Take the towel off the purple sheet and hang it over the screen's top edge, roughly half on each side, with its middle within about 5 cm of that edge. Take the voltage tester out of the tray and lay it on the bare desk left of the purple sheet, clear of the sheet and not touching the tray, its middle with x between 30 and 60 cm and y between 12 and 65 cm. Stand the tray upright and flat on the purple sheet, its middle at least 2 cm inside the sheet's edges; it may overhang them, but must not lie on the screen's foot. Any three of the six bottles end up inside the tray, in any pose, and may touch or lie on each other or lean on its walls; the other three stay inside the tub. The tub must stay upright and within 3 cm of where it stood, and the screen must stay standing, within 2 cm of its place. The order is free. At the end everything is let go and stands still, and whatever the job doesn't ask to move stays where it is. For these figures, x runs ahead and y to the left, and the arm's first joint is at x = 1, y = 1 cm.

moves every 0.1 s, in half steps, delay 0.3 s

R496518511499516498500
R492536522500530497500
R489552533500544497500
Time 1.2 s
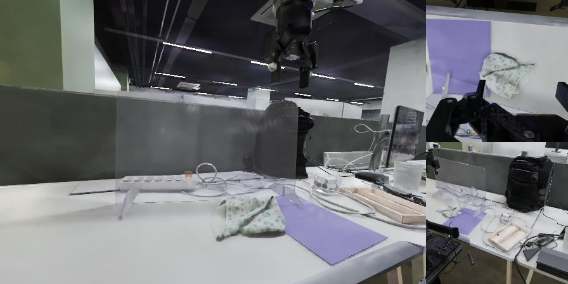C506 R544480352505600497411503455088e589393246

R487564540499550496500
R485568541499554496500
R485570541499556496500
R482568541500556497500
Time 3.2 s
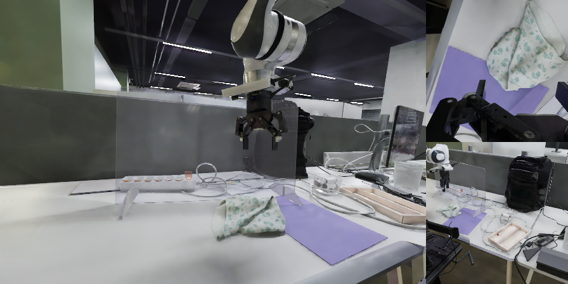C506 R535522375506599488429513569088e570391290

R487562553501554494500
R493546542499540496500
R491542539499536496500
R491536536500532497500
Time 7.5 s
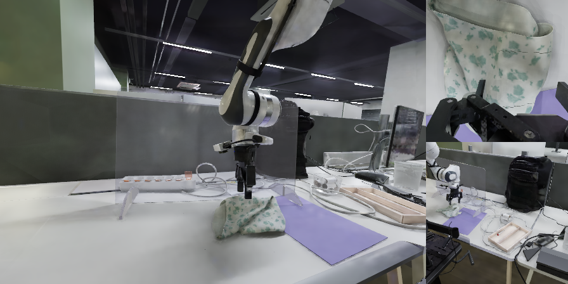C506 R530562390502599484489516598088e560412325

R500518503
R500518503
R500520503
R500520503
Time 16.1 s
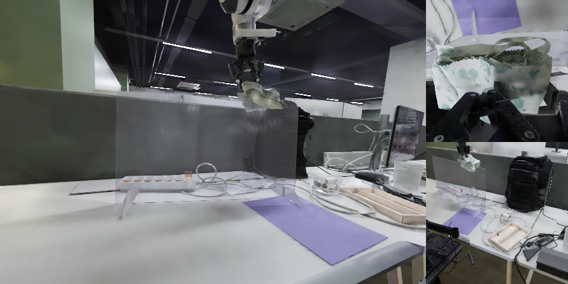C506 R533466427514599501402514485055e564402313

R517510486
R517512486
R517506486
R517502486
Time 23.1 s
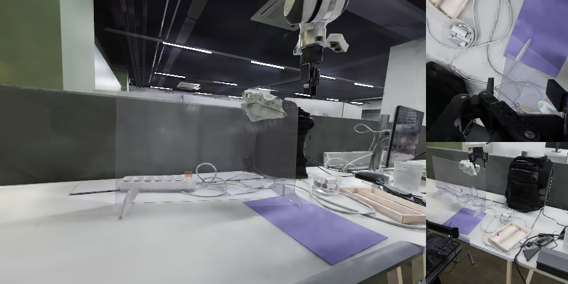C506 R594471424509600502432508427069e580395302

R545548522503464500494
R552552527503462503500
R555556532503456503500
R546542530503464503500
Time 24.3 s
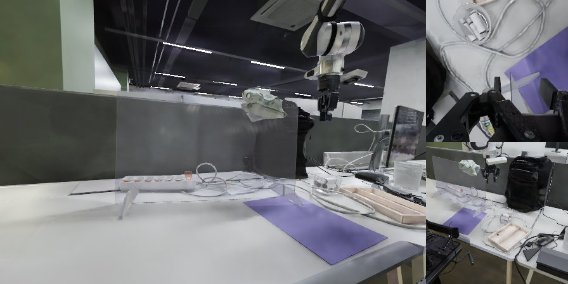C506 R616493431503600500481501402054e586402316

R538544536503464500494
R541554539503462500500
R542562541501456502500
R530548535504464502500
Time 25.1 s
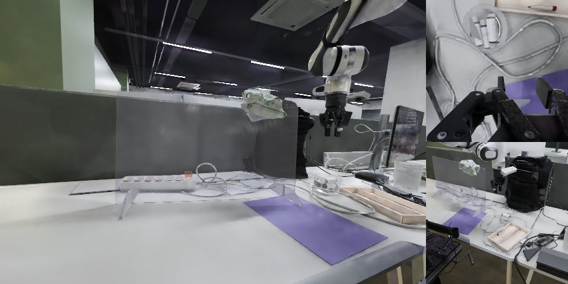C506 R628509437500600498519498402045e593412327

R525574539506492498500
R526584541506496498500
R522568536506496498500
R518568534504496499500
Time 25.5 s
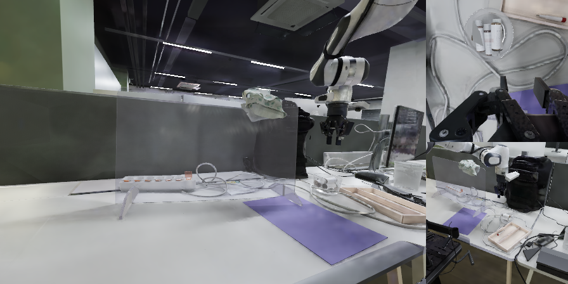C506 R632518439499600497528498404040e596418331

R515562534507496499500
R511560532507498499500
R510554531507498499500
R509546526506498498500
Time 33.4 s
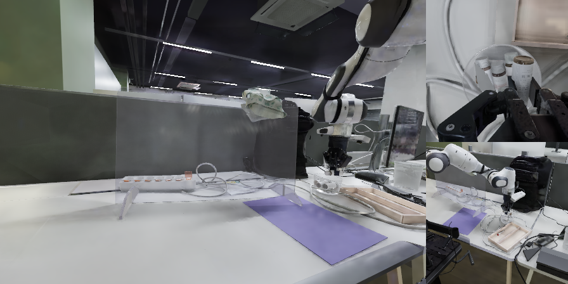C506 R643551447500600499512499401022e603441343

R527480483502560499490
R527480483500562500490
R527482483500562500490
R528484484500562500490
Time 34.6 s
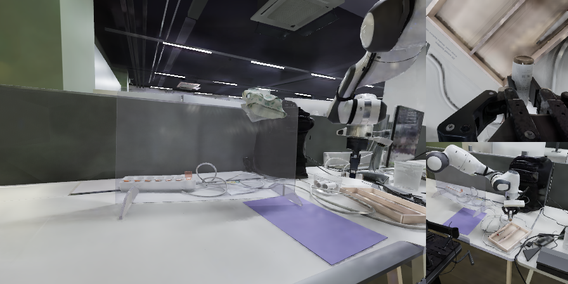C506 R659552440499600499434499425022e606442342

R521494500500558497490
R520514502500542497490
R519532505502526496490
R514548507502516496490
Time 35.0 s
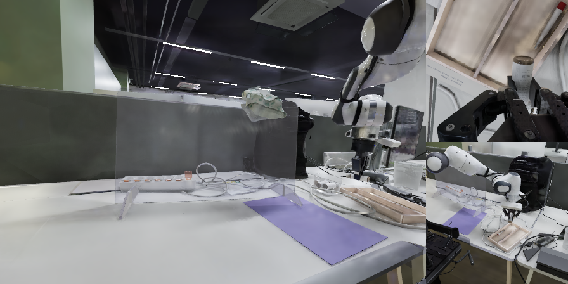C506 R663553438498600499416498446022e607443343

R512552511505510496490
R511546517505508496490
R511524519506508495490
R511512522506508495490
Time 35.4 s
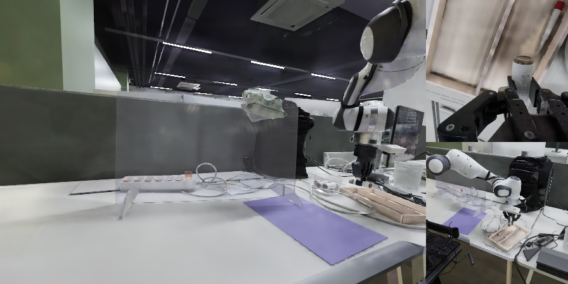C506 R664561436498600497410497456022e608447344

R509506524507506496490
R508502522507506496490
R507498520507506496490
R507498520506506498490
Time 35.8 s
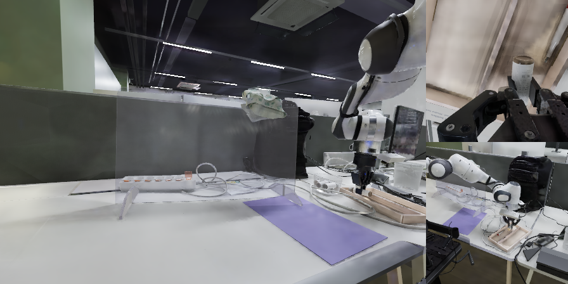C506 R665568436499600497410497457022e608452345

R505498522506506498490
R505498522506506498490
R504500520506506498490
R503502519506506498490
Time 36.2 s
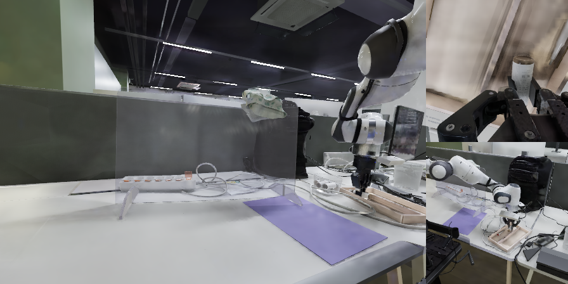C506 R665571436499600497410498457022e609454345

R503502516506508498490
R503500516506508498490
R503500516506508498490
R503500516506506498490
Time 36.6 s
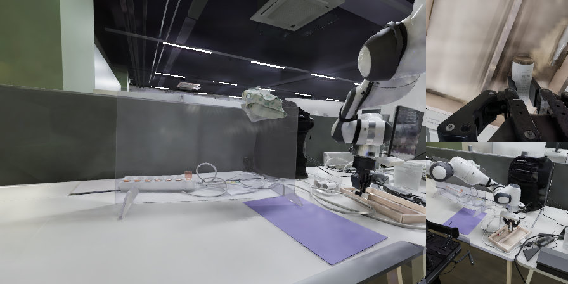C506 R665571436499600497410498457022e609455345

R503500516506506498514
R503500516506506498511
R503500516506506498511
R504498517506506498500
R503492516506506498500
R502492512504504499500
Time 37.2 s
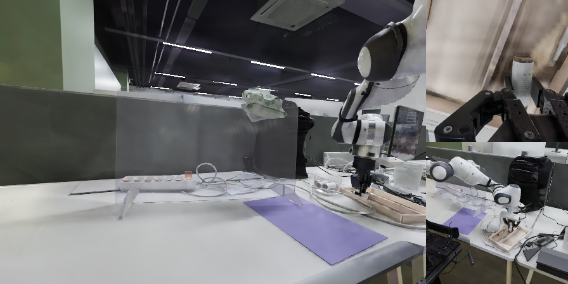C506 R665572436499600497410498457031e609455345

R501492507
R500492503
R500494500
R499496498
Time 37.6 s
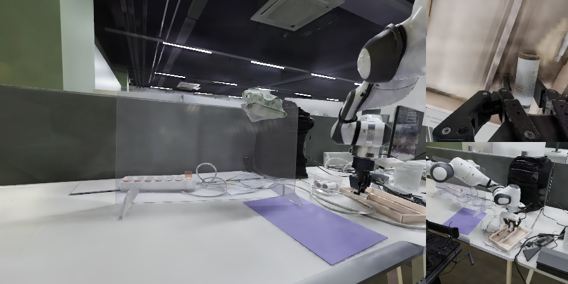C506 R666572438500600500409500459033e609456346

R500496497
R500498497
R500498497
R499498496
R497498497
R497498497
R497498497
R497498497
R497498497
R497498497
R497498497
R497498497
R497498497
R497498497
R497498497
R497498497
R497498497
R499500496
R499500496
R499500496
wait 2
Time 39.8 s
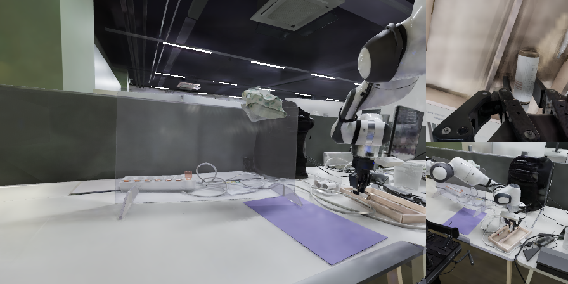C506 R666571439500600500409500459033e609456346

hold
hold
hold
hold
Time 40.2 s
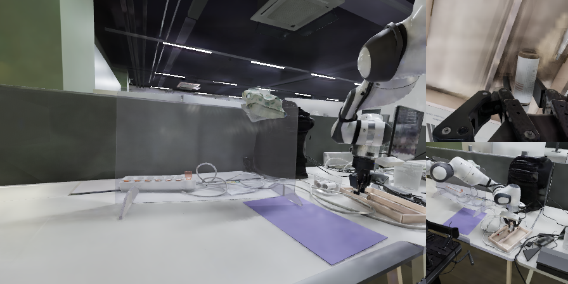C506 R666571438500600500409500459033e609455345

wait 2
R500474500
R500448500
R500410500
R500384497
R492386496
R488400495
R484434493496486495500
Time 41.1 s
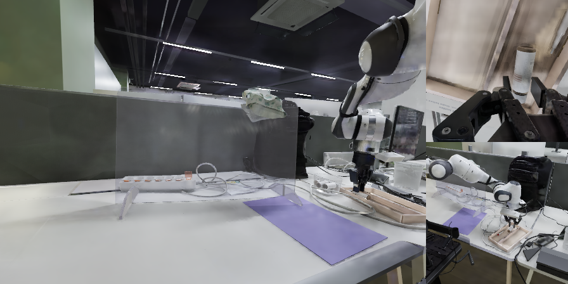C506 R665562440499600501409499459033e608450344

R481462493495470494500
R479482494495458494494
R476492499498452494494
R474496503498450494493
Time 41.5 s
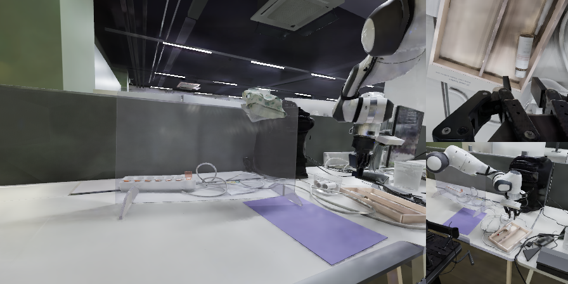C506 R663549441497600502410498456033e607442342

R471496506499448496500
R469496510501446494494
R468496511501446494500
R469498513501446494494
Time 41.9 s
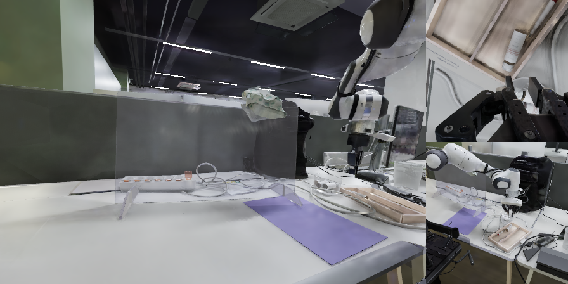C506 R657547441498600500423498437026e605439342

R470498514501446494500
R472498516502446493494
R472500516502448493500
R472500516503448495494
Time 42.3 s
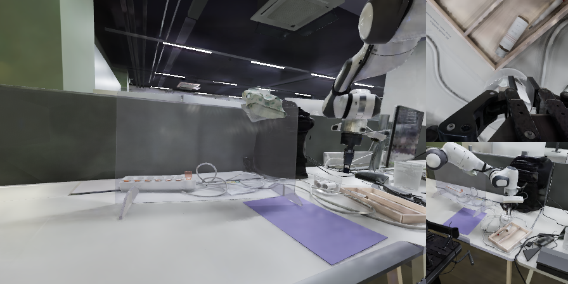C506 R650547442497600499443498418020e604438342

R472500516503448495500
R474500516503448495495
R476500518503448495500
R474500519505446493495
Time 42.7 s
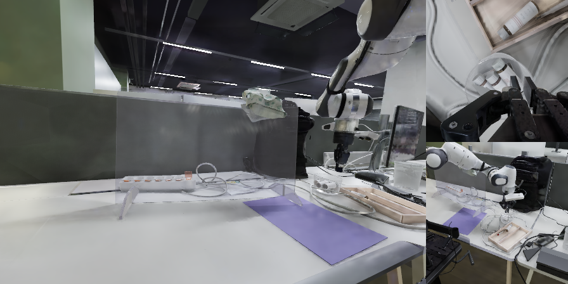C506 R644546444497600498467498405013e602437342

R474500519505448493500
R489500515505462493500
R492500515503466495500
R496500514503468495500
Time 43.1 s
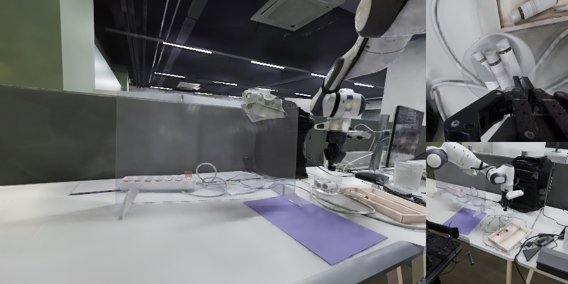C506 R637546446497600498494498400007e601436342

R494502515503470495500
R500502513503478495500
R502502512503482495490
R505500512503482495494
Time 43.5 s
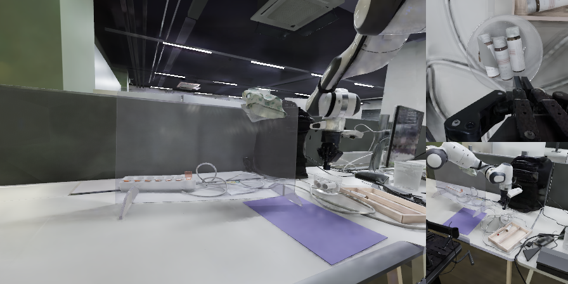C506 R632546447498600498513498401006e600436342

R502500512503480495500
R500500513503478495500
R502500512503482495500
R508502509503488495500
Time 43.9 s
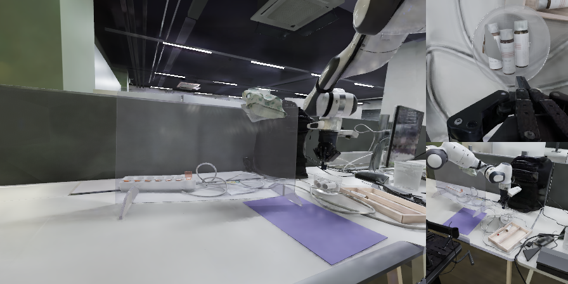C506 R630546448498600498524499403000e600436342

R513502510503494495500
R516502507503498495500
R519502507503500495500
R519502507
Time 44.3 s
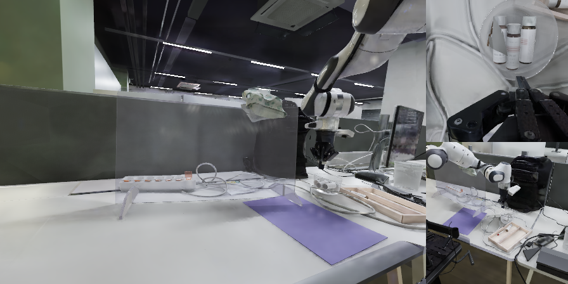C506 R628546449498600498533499406000e600436342

R519502507
R516502507
R512502505
R508504504
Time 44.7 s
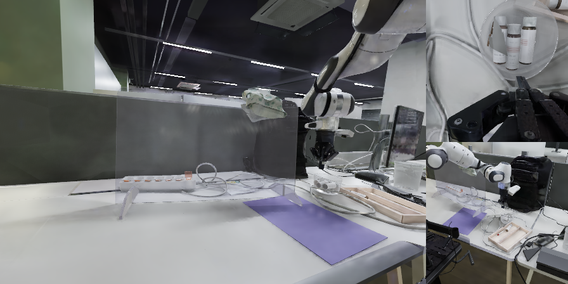C506 R628546449499600498534499406000e600436342

R503504503
R500504503
R498504501
R498504501
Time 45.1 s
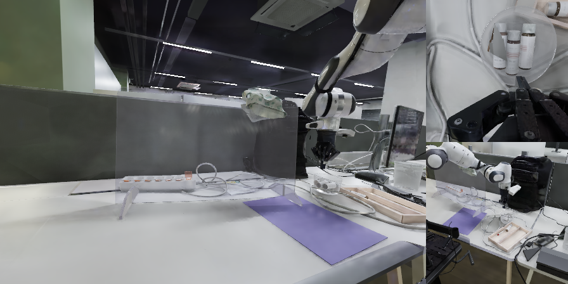C506 R630545450500600499534499406000e600436342

R498504501
R497502503
R497502503
hold
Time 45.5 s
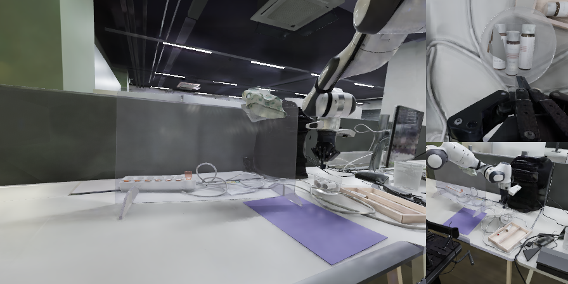C506 R630546449500600500533499406000e600436342

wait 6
R501518502
R503538500
R503552500500498500500
R503556497
R503540500
R504520502
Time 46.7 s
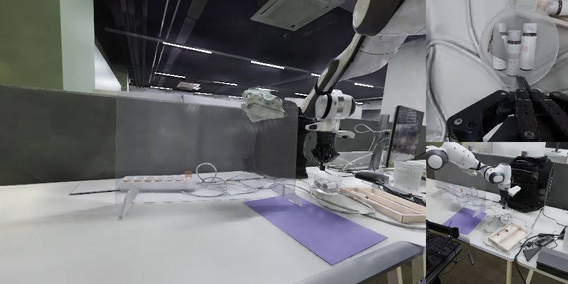C506 R630548449500600500533500406000e600437342

R503504503
R504496505
R504494505
R503494503
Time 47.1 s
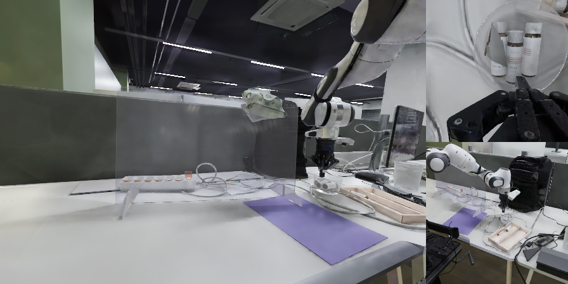C506 R630555449500600499533499406000e601440344

R501510502
R502524499
R502538499
R503546500
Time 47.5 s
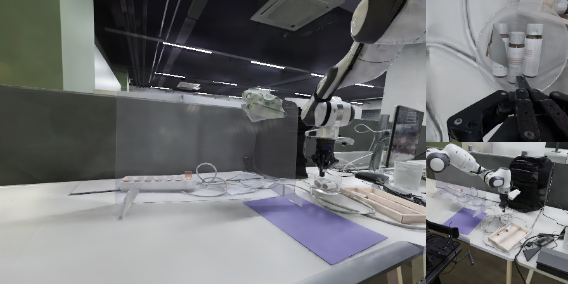C506 R630555449500600500533500406000e601440344

R503550503
R504550505
R502548506
R502546506
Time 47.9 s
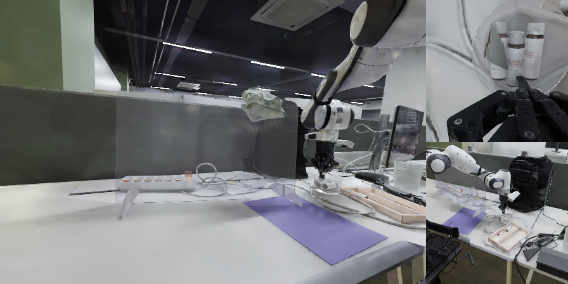C506 R630559449500600499533499406000e601442344

R504534505
R505526503
R508520504
R507520502
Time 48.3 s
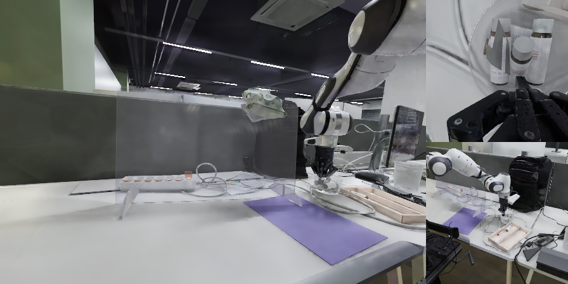C506 R629564449500600499533499406000e601446346

R507520502
R507520502
R507520502
R507520502
R510500502
R510480502
R510458502
R511436501
R507418496498498501514
R504406489497498503514
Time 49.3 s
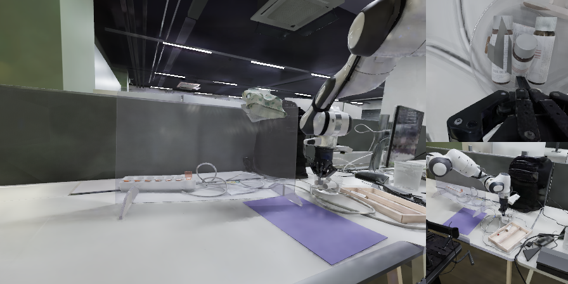C506 R629564450500600500534500406000e601446346

R500410484496498501531
R497418481494498502522
R495442478494498502520
R492464475494498502512
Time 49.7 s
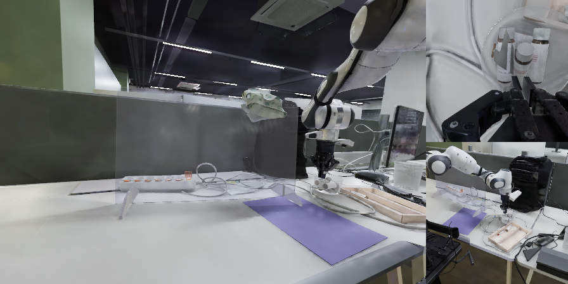C506 R632555452501600502533502406013e601443345

R492480475494498502500
R492488475494498502500
R491490474493498504500
R491490474493498504500
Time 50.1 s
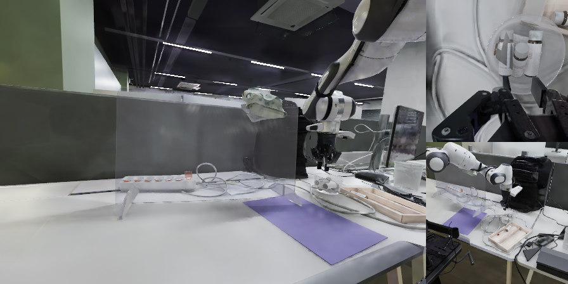C506 R632548453501600502533502406034e601439343

R492488478
R493488485
R495490491
R498496494
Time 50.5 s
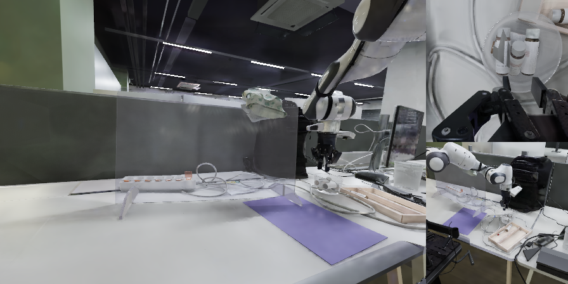C506 R632548451501600500534500406034e601439343

hold
hold
R500504503
R500502503
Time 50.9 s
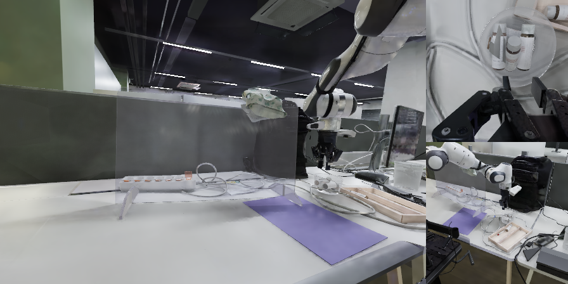C506 R631546450500600499534499406034e601437342

R499502506
R499502506
R501502504
R501502504
R501502504
R501502504
R501502504
R501502504
R501502504
R501502504
R501502504
R515508511
R530516517503498500500
R546526524
R556536529503496500500
R543532527
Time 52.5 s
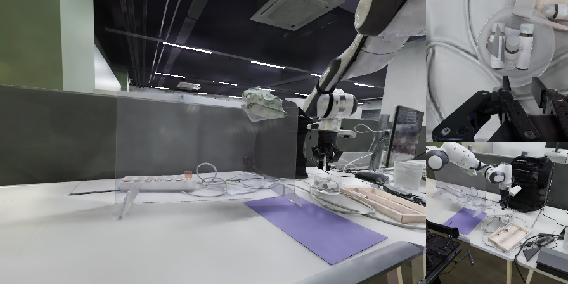C506 R632546449500600499534499406034e602438342

R528536524
R515536521
R507526518
R503516513
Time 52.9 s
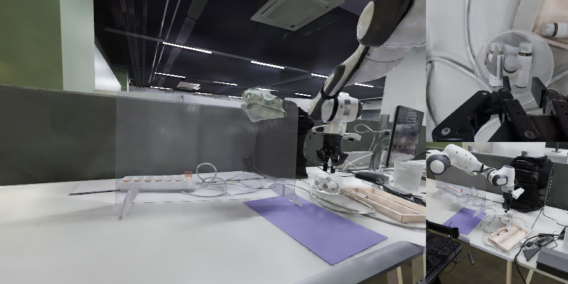C506 R639550451500600500535500406034e604442343

R501508510
R501502507
R499500506
hold
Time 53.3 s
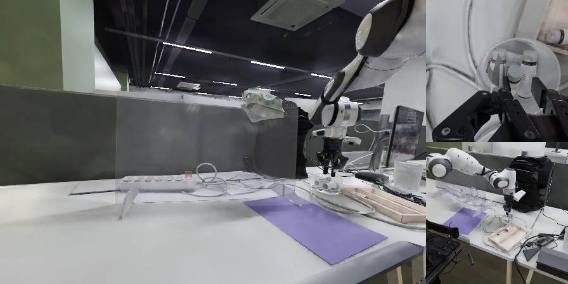C506 R640554453500600501535501406034e605447345

R498514501
R497524500
R497530500
R498524501
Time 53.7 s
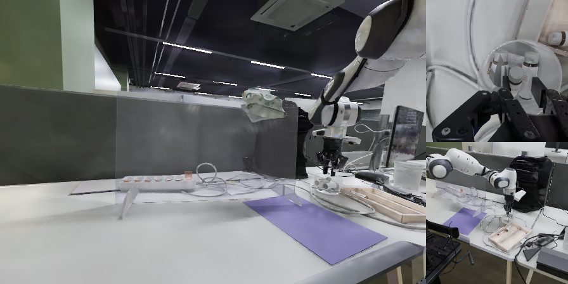C506 R640554453500600501536501407034e605448345

R500520503
R500518503
R500518503
R498520504
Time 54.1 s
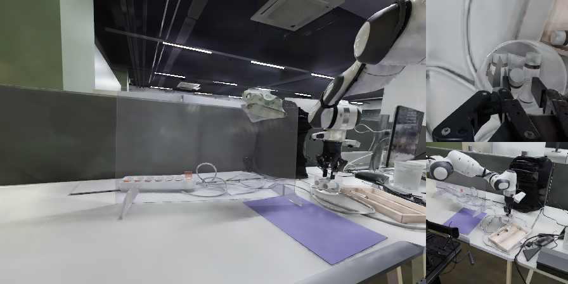C506 R640558453500600500536500407034e606451346

R499520506
R499514506
R501508507
R501504507
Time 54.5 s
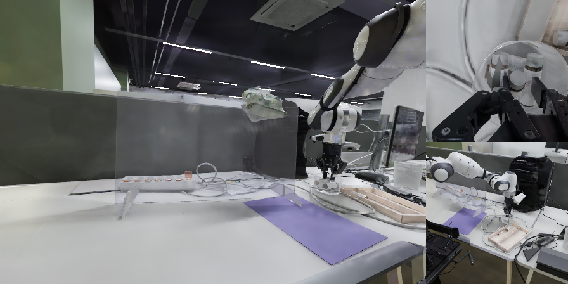C506 R640560453499600499536499407034e606452346

R499506506
R501506504502498499466
R501506504502498499466
R501506504502500499469
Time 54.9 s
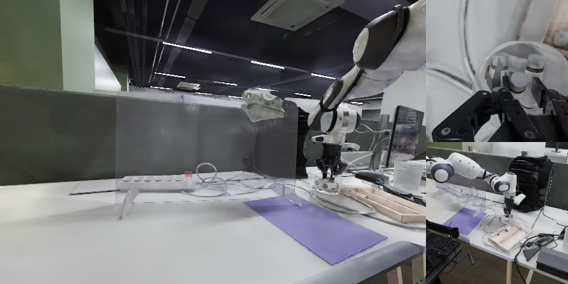C506 R640561453499600499536500407034e606453346

R500504503502500499477
R500504503502500499478
R500504503502500499478
R501504502
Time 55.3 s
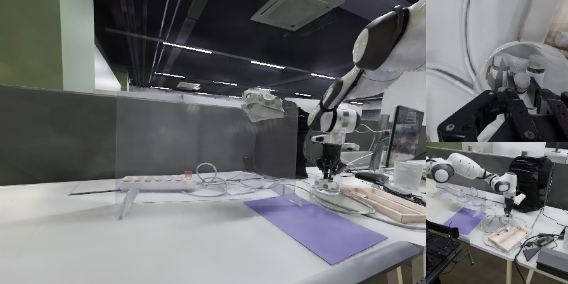C506 R640561453499600499536500407022e606453346

R501504502
R500504500
R500504500
R500504500
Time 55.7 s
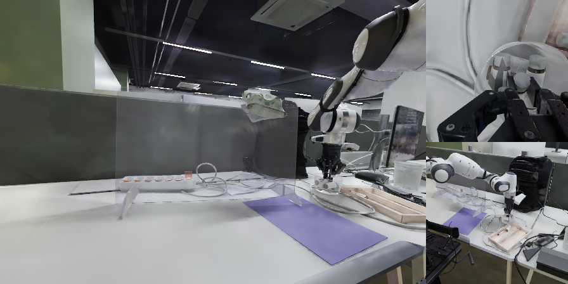C506 R640561454499600500536500407022e606453346

R502504499
R502504499
R502504499
R502504499
R502504499
R502504499
R502504499
R499486496
R499466493
R498446491
R497426487
R497396484
R495372478
R500376469494504502490
R505388459493508504490
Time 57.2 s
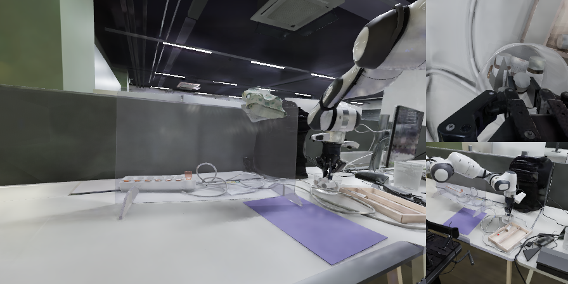C506 R640558455500600502536502407022e606452346

R519422451493522511490
R529450444496536517490
R538470442496546524490
R542478441499550527490
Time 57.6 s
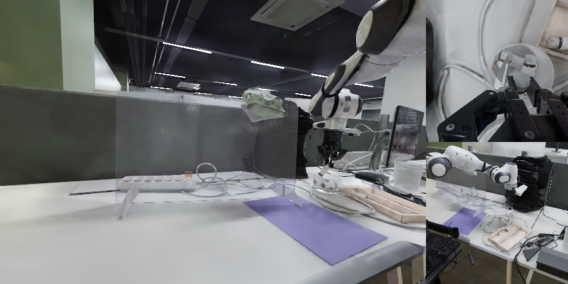C506 R642542457501600504535503406022e606445344

R542480444500552528490
R539478447502554527490
R535474452502554527490
R534474456503554526490
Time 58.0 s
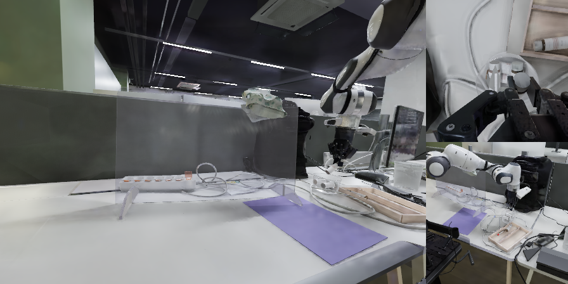C506 R650542452494600506516507402022e610443341

R535474458505554525490
R536474459505554525490
R535474458505554525490
R535474458506552526490
